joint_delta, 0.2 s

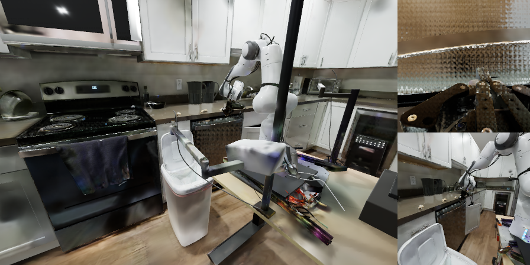R joints -17 18 -3 -128 38 165 -43, 582 -221 -44, 38 1 -93, 17 98 8, 0. Camera -461 827 323, 77 -54 -34, -58 -82 0

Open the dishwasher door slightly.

R554500458492427506573499
